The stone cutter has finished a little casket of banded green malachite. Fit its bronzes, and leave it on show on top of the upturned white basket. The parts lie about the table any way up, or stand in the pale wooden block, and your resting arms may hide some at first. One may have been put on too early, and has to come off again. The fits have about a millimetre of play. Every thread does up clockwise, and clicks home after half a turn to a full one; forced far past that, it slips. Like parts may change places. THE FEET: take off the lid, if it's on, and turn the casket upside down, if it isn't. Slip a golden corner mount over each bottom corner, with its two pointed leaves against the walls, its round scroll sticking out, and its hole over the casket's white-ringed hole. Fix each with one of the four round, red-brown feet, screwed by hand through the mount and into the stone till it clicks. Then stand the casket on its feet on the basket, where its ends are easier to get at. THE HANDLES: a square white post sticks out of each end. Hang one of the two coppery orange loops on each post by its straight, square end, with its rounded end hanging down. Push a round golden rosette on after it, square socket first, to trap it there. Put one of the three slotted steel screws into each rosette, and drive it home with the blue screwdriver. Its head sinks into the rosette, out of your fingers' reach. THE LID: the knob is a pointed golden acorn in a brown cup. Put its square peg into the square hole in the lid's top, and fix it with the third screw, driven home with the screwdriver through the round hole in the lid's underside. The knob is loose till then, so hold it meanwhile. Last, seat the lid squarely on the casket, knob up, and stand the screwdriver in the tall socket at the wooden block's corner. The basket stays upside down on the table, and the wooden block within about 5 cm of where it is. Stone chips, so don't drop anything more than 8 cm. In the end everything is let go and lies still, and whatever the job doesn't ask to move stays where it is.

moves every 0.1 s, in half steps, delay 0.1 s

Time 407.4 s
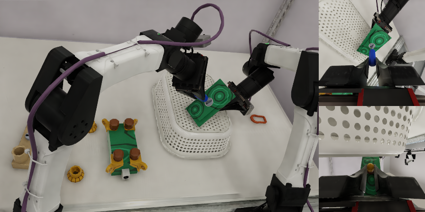C545 R571652399435569467545500411022 L556632391569563536571450450021

L500498500496494497490
L496498497496496497490
L494496497496496497490
L487490492
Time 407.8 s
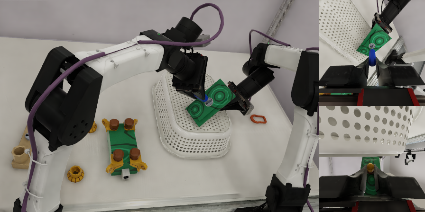C545 R571652399435569468545500411022 L556632391569563536571450451021

L481484489
L479482489
L478478488
L479478489
L480478487
L480478487
L480478487
L480478487
L482478485
L484482487
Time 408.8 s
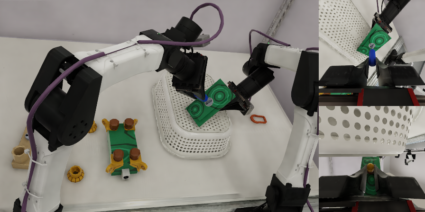C545 R571652399435569468545500411022 L555630391569563536571449451021

L487490492
L493506495
L494520499493498503490
L496522499495500503490
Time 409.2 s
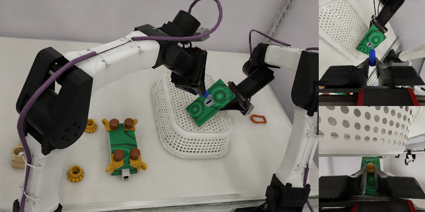C545 R571652399435569468545500411022 L553627390570561536570448451021

L500516500
L502510502
L503506505
L503506505
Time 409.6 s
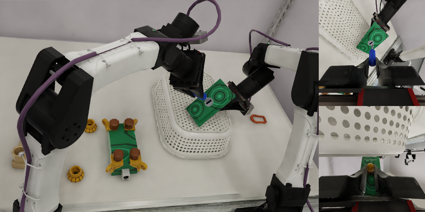C545 R571652399435569468545500411022 L553628389570562536571448452021

L503506505
L503506505
L503506505
L504506503
L504504503
L504504503
L502502502
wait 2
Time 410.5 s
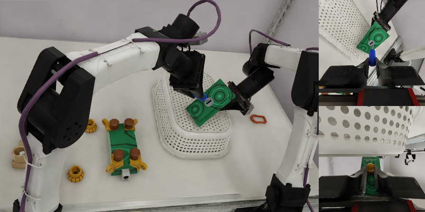C545 R571652399435569468545500411022 L553629389569563535571448452021

L502496502
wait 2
L501502504510508504490
L501506508517516509490
L503508509519518511490
L507510509517518511490
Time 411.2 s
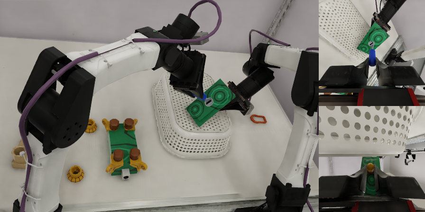C545 R571652399435569468545500411022 L553630390570563535570452447021

L507502507513512506490
L505492505510508504490
L506482503508506499490
L506480503506504499490
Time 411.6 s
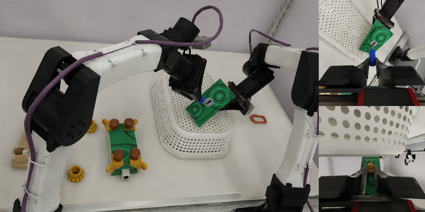C545 R571652399435569468545500411022 L553633391569564534569456443021

L506480503506504499490
L508480503506502499490
L506482501
L502490498
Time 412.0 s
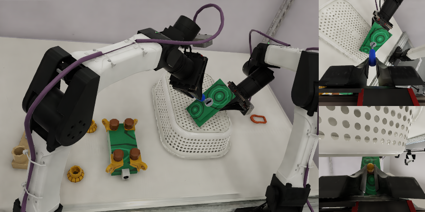C545 R571652399435569468545500411022 L554630391570562535568457441021

hold
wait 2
L500502500
L502502500500500500490
L506506501
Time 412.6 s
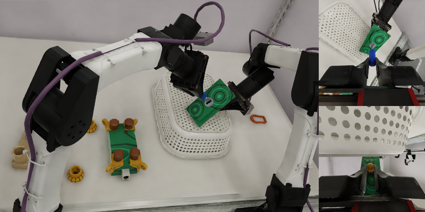C545 R571652399435569468545500411022 L554630392570562535568457441021

L510512500
L510514498
L512514498
L510512498
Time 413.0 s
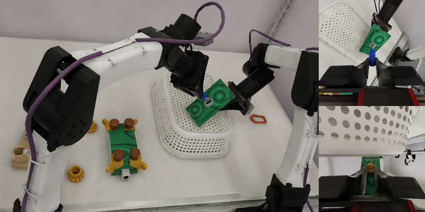C545 R571652399435569468545500411022 L554630392570562535568457441021

L510510498
L509510497
L508510499
L509510497
L509510497
L504512499
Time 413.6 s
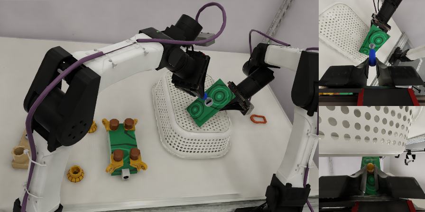C545 R571652399435569468545500411022 L555630392570561536568458440021

L500514498
L498514498
L499512496
R498496500 L499510496
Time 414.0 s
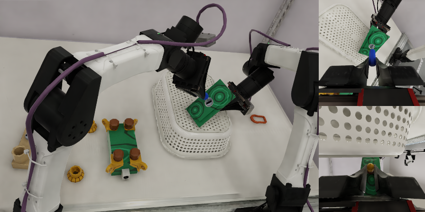C545 R572653399436570468545500411022 L556630392571561536568458439021

R496496499 L499508496
R496496499 L499508496
R498496500 L499508496
R498496500 L499508496
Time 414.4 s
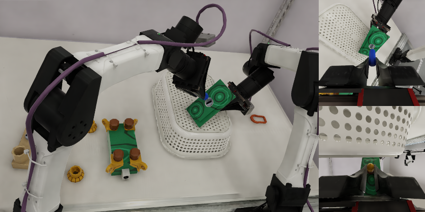C545 R572653399436570468545500411022 L556631392570561536568457440021

R498496500 L497508495
R498496500 L499508496
R498496500 L499506496
R498496500 L498504498
R498496500 L498504498
R498496500 L498504498
R498496500 L498504498
R498496500 L498504498
hold
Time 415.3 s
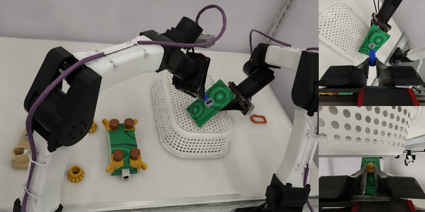C545 R572653399436570468545500411022 L555631392570562536568457440021

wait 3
L500504500500500500490
L498506498
L499508496
R500504502 L502502500
R500504502 L504502501
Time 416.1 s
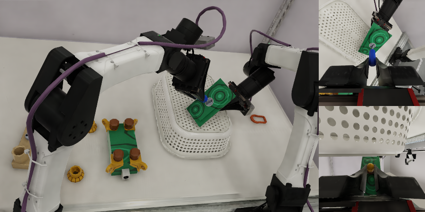C545 R572652399435569468544500410022 L556632391570562535568457440021

hold
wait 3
L500502502517514509490
L498502502532528517490
L497502504547542525490
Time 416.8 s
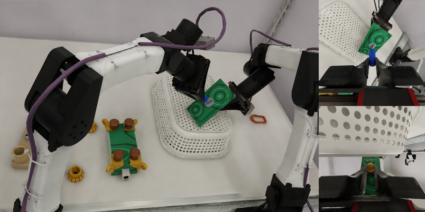C545 R572652399435569468544500410022 L556633391570562535567459438021

L499500504558552531490
L499498504562556534490
L499496504563558536490
R496496497 L499494504562556534490
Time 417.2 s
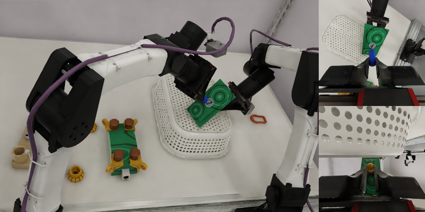C545 R572653400436570469545501411022 L556633391570562535555483418021

R496494497 L500492502560556534490
R497494495 L500492498546544527490
R497494495 L503492496535534520490
R497494495 L501492496522522514490
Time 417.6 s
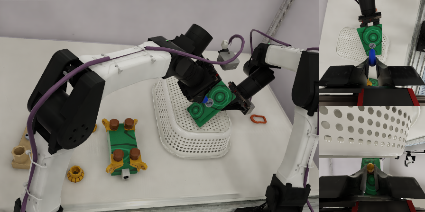C545 R572653400436570469545501411022 L557634391570563534535511407021

R497494495 L501492496513514508490
R497494495 L501492496508510503490
R497494495 L501492496504508503490
R497494495 L501492496502506500490
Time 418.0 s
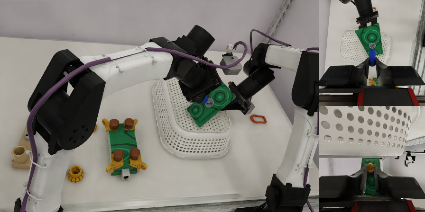C545 R572653400436570469545501411022 L557634391569564534529518406021

R497494495 L501492496
R497494495 L501492496
R496494497 L501492496
R496496497 L501492496
R496496497 L500492498
